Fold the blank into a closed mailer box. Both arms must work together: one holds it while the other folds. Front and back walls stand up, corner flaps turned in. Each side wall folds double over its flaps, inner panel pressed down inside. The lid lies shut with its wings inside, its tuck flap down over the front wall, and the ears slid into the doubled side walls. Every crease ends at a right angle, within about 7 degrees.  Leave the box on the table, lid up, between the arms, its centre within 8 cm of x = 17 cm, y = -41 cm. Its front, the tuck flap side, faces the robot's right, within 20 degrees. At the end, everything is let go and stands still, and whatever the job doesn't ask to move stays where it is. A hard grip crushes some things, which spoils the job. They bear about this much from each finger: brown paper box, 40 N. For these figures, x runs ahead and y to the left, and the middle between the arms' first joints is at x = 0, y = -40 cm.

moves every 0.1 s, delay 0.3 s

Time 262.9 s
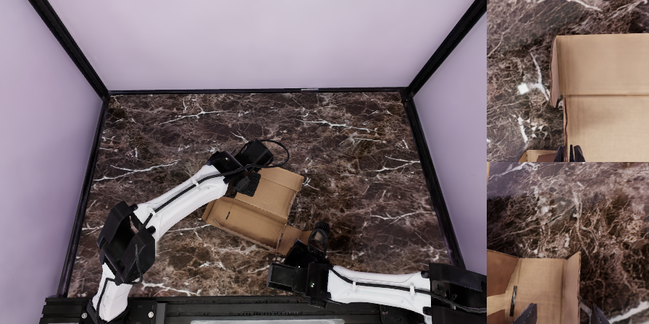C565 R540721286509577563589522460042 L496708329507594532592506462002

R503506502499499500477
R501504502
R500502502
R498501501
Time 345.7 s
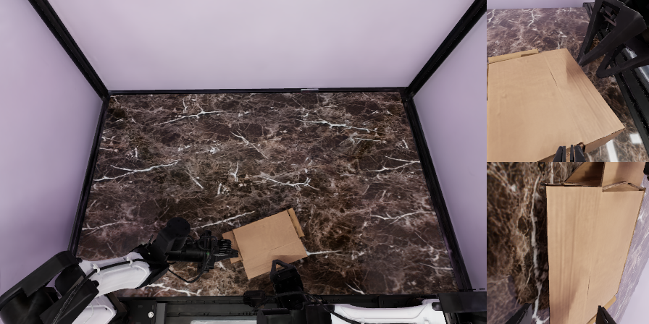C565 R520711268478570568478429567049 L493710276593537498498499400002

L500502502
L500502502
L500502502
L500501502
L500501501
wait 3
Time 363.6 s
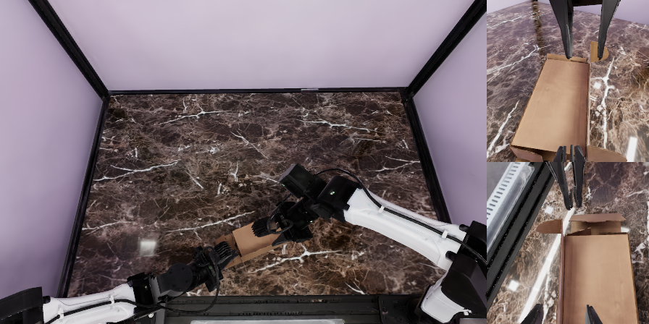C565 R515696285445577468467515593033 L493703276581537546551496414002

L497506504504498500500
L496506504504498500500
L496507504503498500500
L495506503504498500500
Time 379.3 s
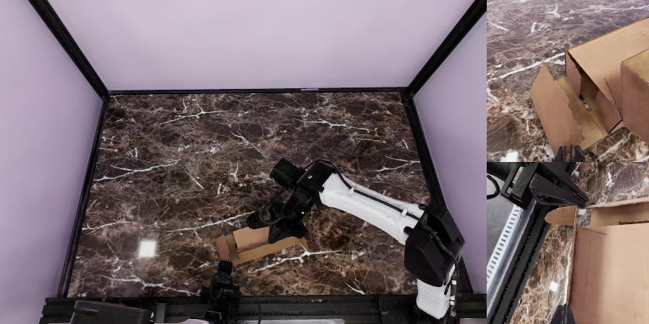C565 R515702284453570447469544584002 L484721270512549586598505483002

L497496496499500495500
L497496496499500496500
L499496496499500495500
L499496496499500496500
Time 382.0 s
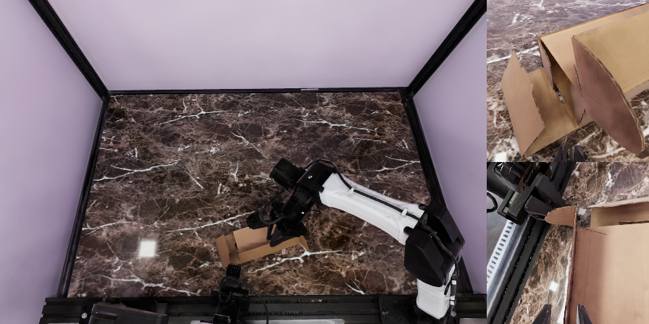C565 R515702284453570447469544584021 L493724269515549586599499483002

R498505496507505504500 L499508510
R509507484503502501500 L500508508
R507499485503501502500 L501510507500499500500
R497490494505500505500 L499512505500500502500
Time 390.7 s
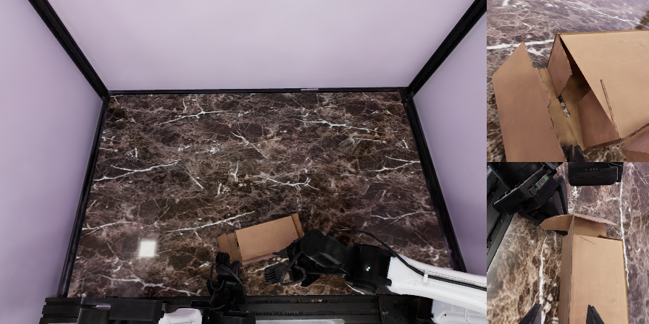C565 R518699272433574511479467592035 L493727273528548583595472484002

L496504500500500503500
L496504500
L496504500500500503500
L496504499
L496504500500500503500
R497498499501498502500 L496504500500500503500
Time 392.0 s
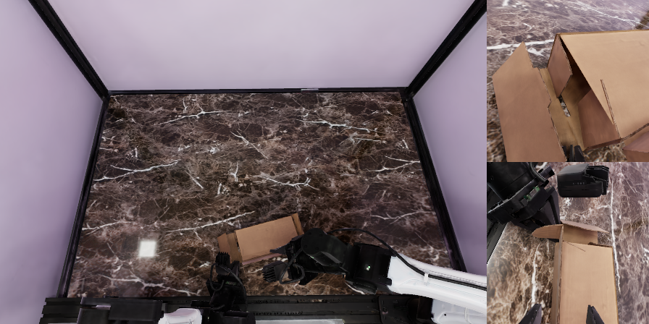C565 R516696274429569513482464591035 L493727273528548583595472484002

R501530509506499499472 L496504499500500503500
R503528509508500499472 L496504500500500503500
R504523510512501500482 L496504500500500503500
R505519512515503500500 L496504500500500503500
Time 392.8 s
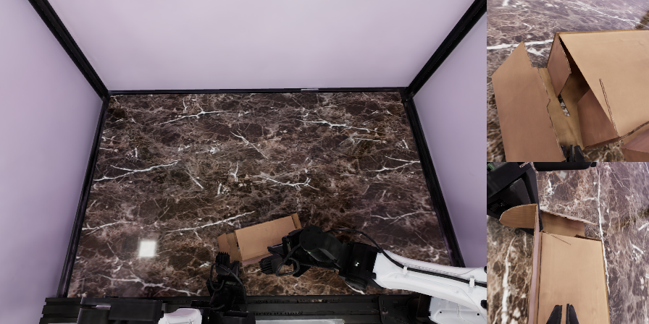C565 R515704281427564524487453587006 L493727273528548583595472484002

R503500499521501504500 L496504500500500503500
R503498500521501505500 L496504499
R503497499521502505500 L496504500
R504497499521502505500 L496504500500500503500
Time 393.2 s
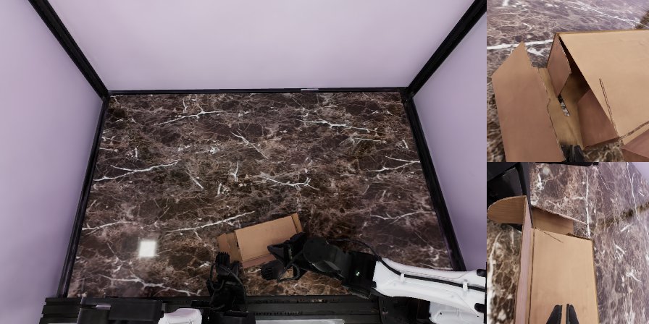C565 R515705280425557534489439578006 L493727273528548583595472484002

R504497499521502505500 L496504500
R505498500521502505500 L496504499500500503500
R505497500521502505500 L496504499500500503500
R506496499521503505500 L496504500
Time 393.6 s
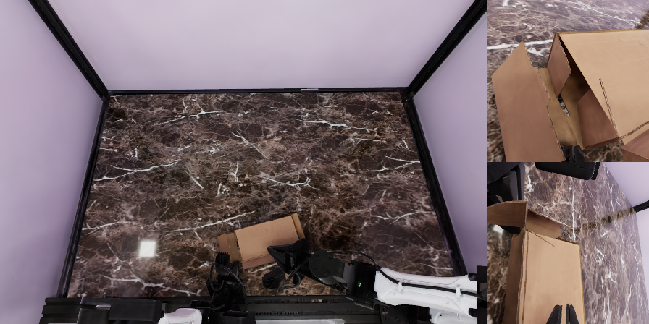C565 R514703279422545543493426567006 L493727273528548583595472484002

R511515493516501498500 L496504500
R515534489511499491500 L496504500500500503500
R519544488505498485500 L496504499
R522546488501498483500 L496504500
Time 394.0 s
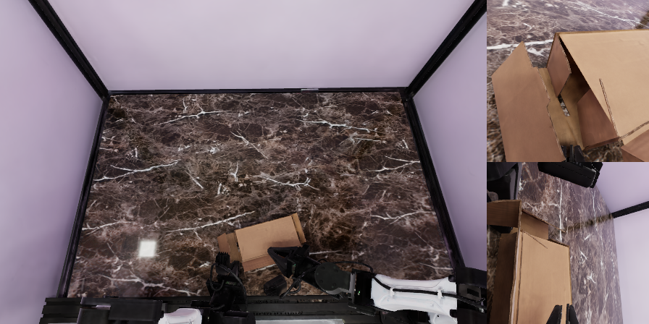C565 R514703278420534550497416554006 L493727273528548583595472484002

R520531490498498485500 L496504500
R519525491496498485500 L496504500500500503500
R519520491493498485500 L496504499500500503500
R518513491491498486500 L496504499500500503500
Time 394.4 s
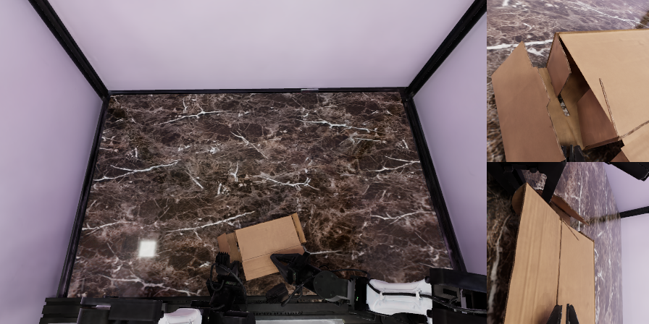C565 R517712275423541549488415552006 L493727273528548583595472484002

R514504492488498489500 L496504500500500503500
R511500492485498490500 L496504500
R509497494482498491500 L496504500
R509496494481498491500 L496504499
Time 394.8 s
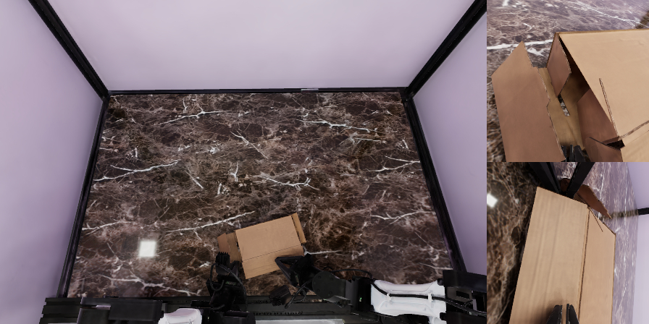C565 R521714273427551545478420556006 L493727273528548583595472484002

R499475509487501499500 L496504499
R489454522493504508500 L496504500
R490462519497504508500 L496504500
R495479510498502505500 L496504500
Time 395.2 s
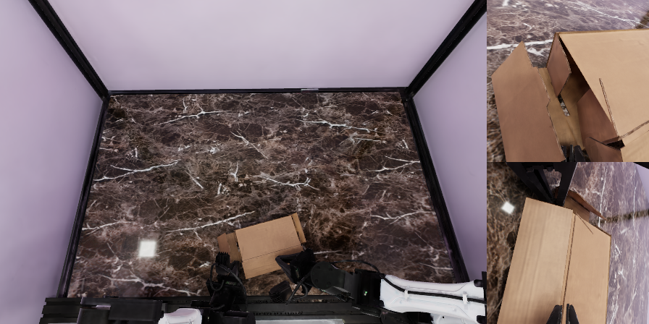C565 R520708274428558538476428566006 L493727273528548583595472484002

R502500498 L496504499
R504510494497498497500 L496504500
R504508495497499497500 L496504500
R503507495498499498500 L496504500
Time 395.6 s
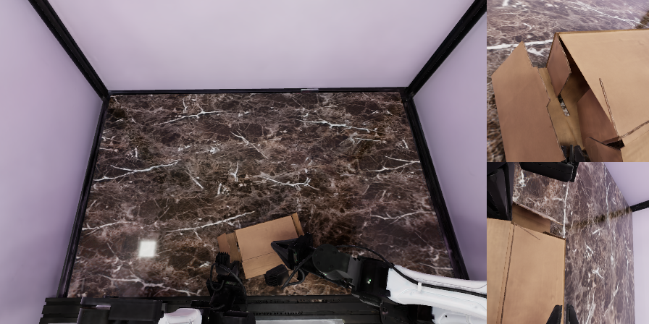C565 R516696281425552541487427567006 L493727273528548583595472484002

R503506496 L496504499
R502504497 L496504499500500503500
R502504497 L496504500
R502503498 L496504500500500503500
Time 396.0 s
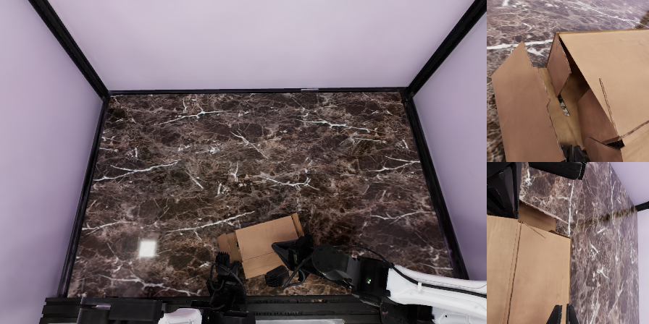C565 R517697280426553540485428568006 L493727273528548583595472484002

R502503498 L496504500
R502503498 L496504499
R502502498 L496504499500500503500
L496504500500500503500
L496504500
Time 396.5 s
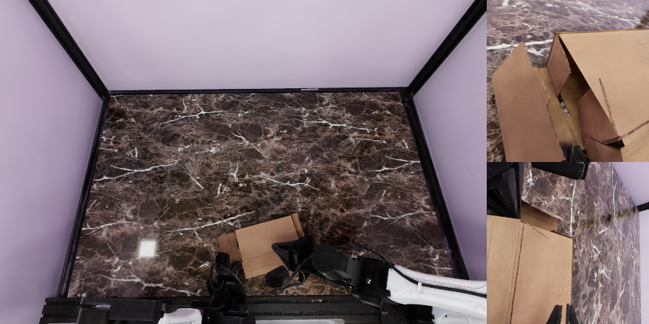C565 R517698280426554540485429568006 L493727273528548583595473484002

L496504500
L496504499500500503500
L496504500500500503500
L496504500
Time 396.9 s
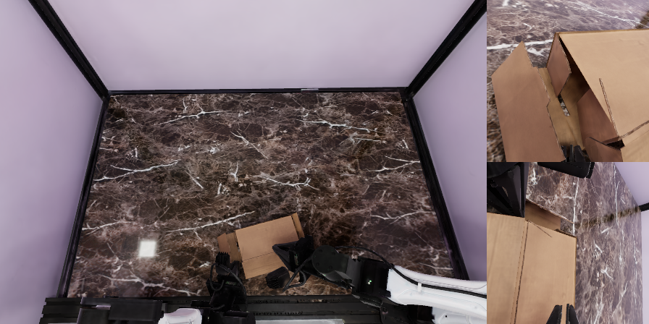C565 R517698280426554539484429568006 L493727273528548583595473484002

L496504500
R506502492505503498537 L496504499
R511503484510506497537 L496504499500500503500
R516504477514508496524 L496504500
R519502481517512496500 L496504500
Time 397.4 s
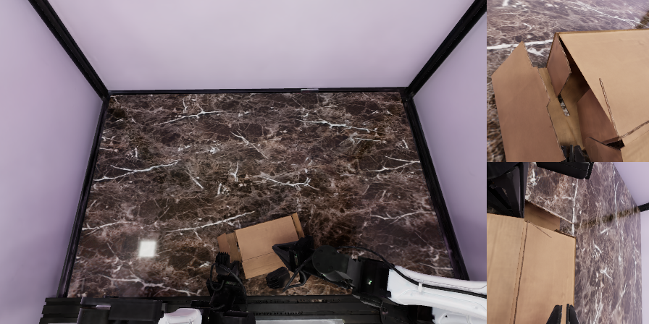C565 R517698279426554539484429568017 L493727273528548583595473484002

R516502489518513500500 L496504500
R513504493518512503500 L496504499500500503500
R510505496516510506500 L496504500
R507506497515509506500 L496504500500500503500
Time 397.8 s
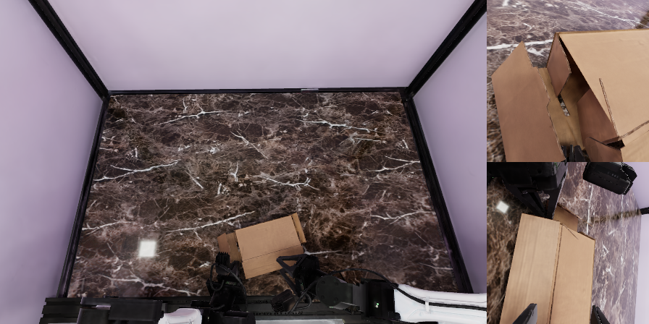C565 R522702267429554546479422559042 L493727273528548583595473484002

R503505499513508507500 L496504500500500503500
R501503499513507507500 L496504499500500503500
R500503503511506507500 L496504499
R499503505510506506500 L496504500
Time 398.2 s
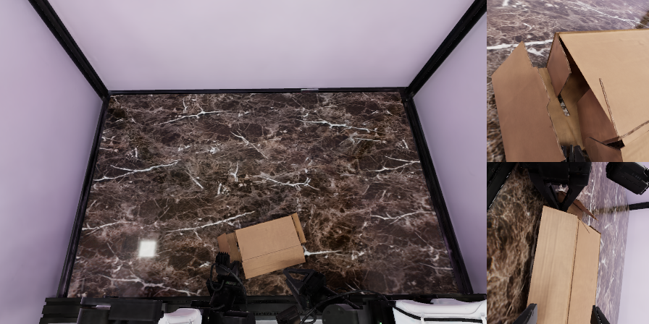C565 R525707262430547554482415550042 L493727273528548583595473484002

R499503507509505506500 L496504500500500503500
R498503507509504505500 L496504500
R498503507508503504500 L496504500
R498502508508503504500 L496504500
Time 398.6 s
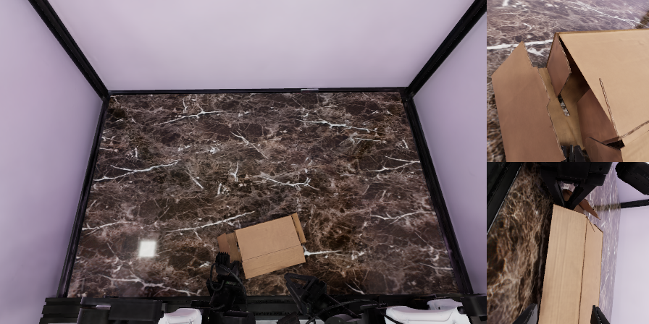C565 R526711261430540559486411544042 L493727273528548583595473484002

R497501510507503504500 L496504499500500503500
R497504512506503503500 L496504499
R498504514505503502500 L496504499
R498503514504503502500 L496504500
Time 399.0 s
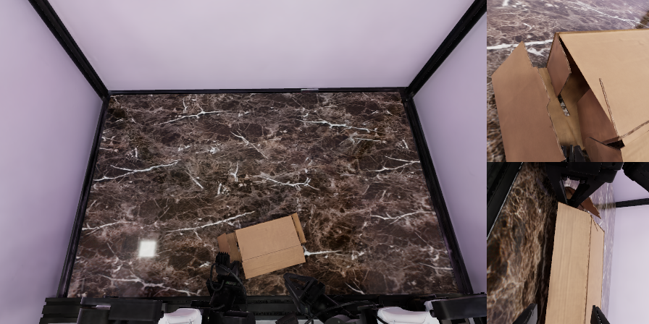C565 R525714261429536560488409540042 L493727273528548583595473484002

R498500513503503502500 L496504500
R498499509503502501500 L496504500500500503500
R498499506 L496504500
R499501504 L496504500
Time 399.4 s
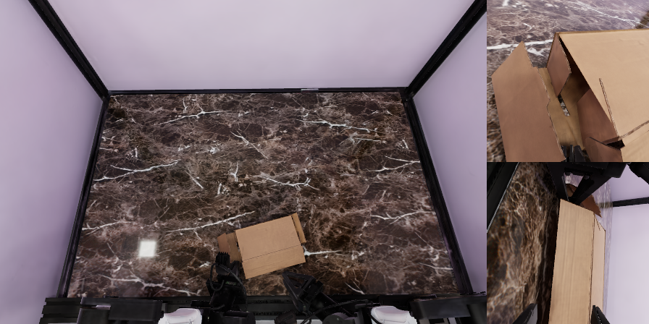C565 R525716263429534562490408539042 L493727273528548583595473484002

R499501505 L496504500
R499502505 L496504499
R500501504 L496504499
R499500503 L496504499
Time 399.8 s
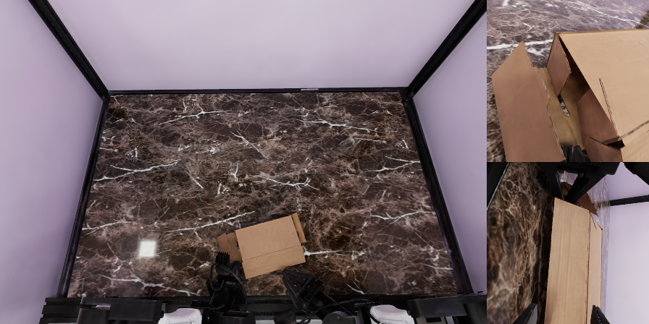C565 R525715263429533562491408538042 L493727273528548583595473484002

R499498501 L496504500
R499498501 L496504500
R499499501 L496504500
L496504499500500503500
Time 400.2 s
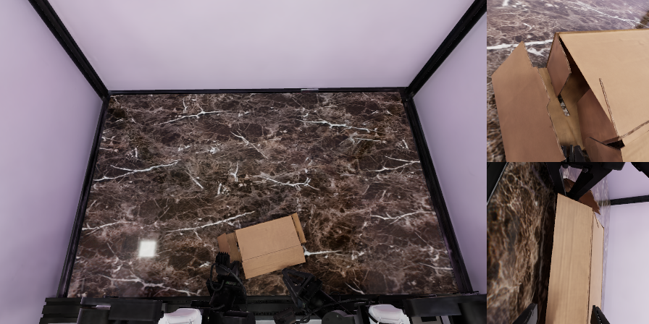C565 R525716264430533563490408537042 L493727273528548583595473484002

L496504499500500503500
L496504500
R499498501 L496504500
L496504500
L496504499500500503500
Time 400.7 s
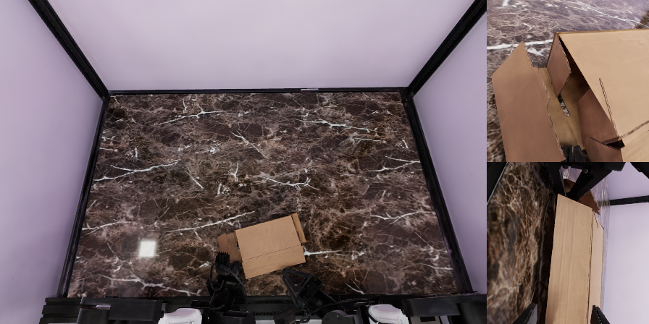C565 R525716264430533563490408537042 L493727273528548583595473484002

L496504500
L496504500
L496504500
R500502503 L496504499
R499504505 L496504499
R498506509 L496504500
R496507510 L496504500
R494505509 L496504500
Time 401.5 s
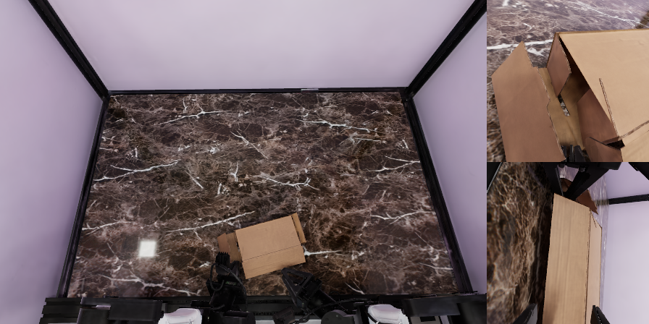C565 R525716265431532564491407537042 L493727273528548583595473484002

R491502508499496502500 L496504500
R490497505499495502500 L496504500
R490495504499495502500 L496504500
R491491502499495501500 L496504499
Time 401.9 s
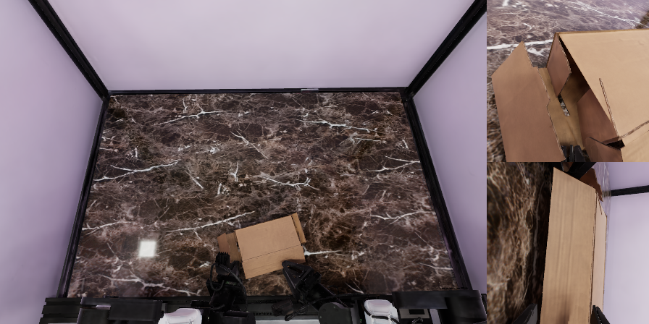C565 R525718271433533567491407536042 L493727273528548583595473484002

R492488502499495501500 L496504499
R492484503499495502500 L496504499
R492482503499495501500 L496504500
R493483503499495500500 L496504500
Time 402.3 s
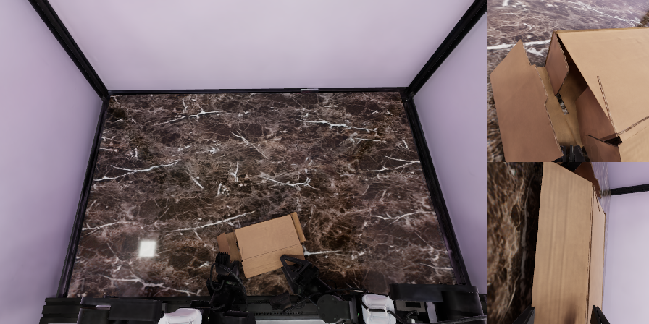C565 R524717273433533567491407536042 L493727273528548583595473484002

R493485501499495499500 L496504500
R495485499499495499500 L496504500
R496486498499495498500 L496504500
R496487497498495498500 L496504500
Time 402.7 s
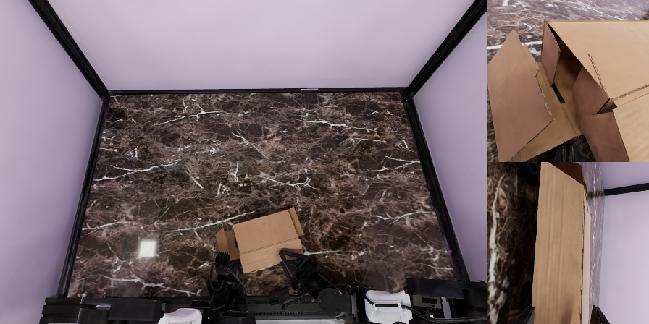C565 R523711276432531567493407536042 L493727273528548583595473484002

R496486497498496498500 L496504499
R496487497499496498500 L496504499
R497488497499496498500 L496504499
R497489498499496498500 L496504500
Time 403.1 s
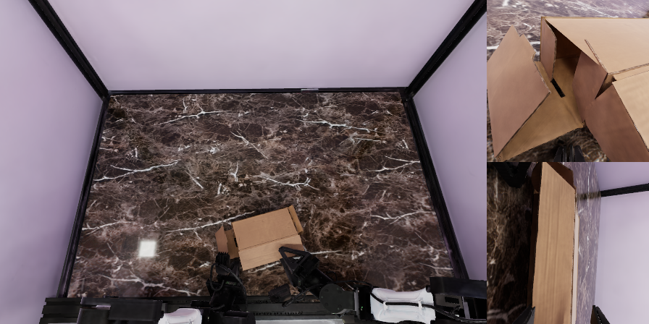C565 R522706278432531566493407536042 L493727273528548583595473484002

R497488499499496498500 L496504500
R496487499499496499500 L496504500
R495487499499496499500 L496504500
R496492498499496499500 L496504500
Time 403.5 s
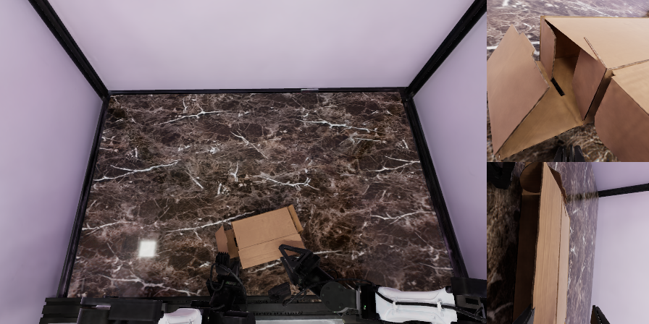C565 R522702278432531566493407536042 L493727273528548583595473484002

R496496497499496499500 L496504500
R497499495498496499500 L496504499
R497498495499496499500 L496504499
R496497495499496500500 L496504499
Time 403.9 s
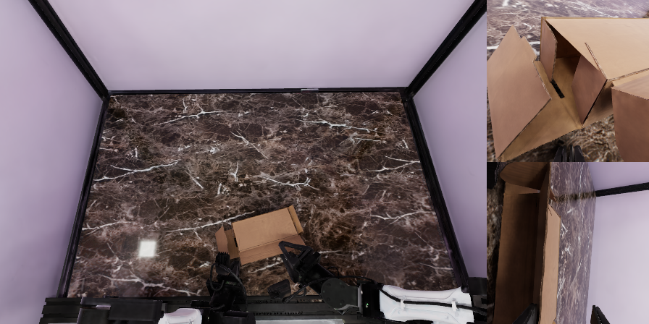C565 R522699280432531566493407536042 L493727273528548583595473484002

R496496495499496501500 L496504500
R496495496499497501500 L496504500
R497498497 L496504500
R498499498 L496504500
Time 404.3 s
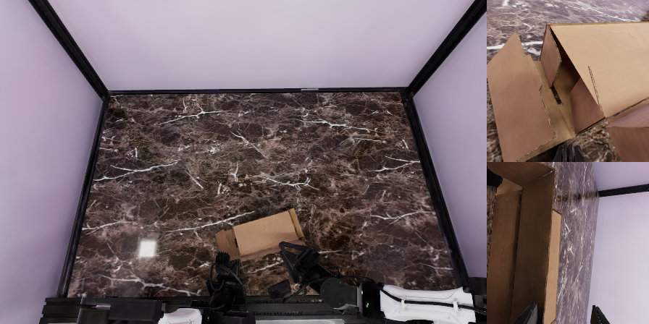C565 R521700279431533565491407537042 L493727273528548583595473484002

L496504500
R501502499 L496504500
L496504499
L496504499
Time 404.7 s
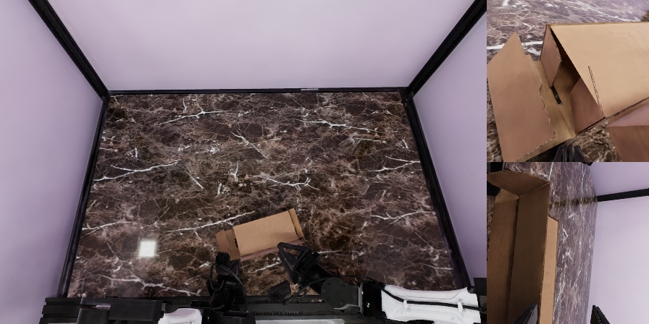C565 R521699278430533564491408537042 L493727273528548583595473484002

L496504500
L496498498500500501500
L495493497500500500500
L492491495499500500500
L492489495498499499500
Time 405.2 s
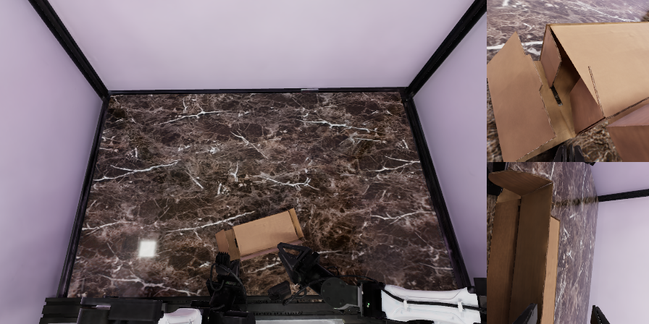C565 R521699278430533563490408537042 L493727273528548583595473484002

R499506501 L493487494498498498500
R498512501 L495485494499497496500
R498517502500501500490 L497483494499497495500
R498521502500500500490 L498481495500496493500
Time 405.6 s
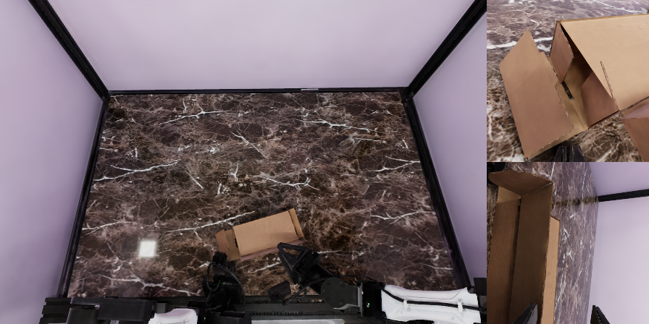C565 R521699278430533563490408537042 L489727272526554580596478483002

R500521501500500501491 L498478496500496492500
R501520499 L498474496500495491500
R504520494 L498468498496493491540
R505518490 L497463500492492492540
